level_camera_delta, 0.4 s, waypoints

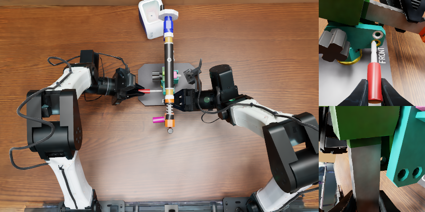R 34 808 279, -91 41 8, 41 87 27, 24. L -62 828 323, 91 41 3, 3 0 -100, 14. Camera 896, 0 95 31, 100 0 0

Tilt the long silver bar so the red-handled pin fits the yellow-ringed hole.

R500500500500500500476 L505502498499500501486
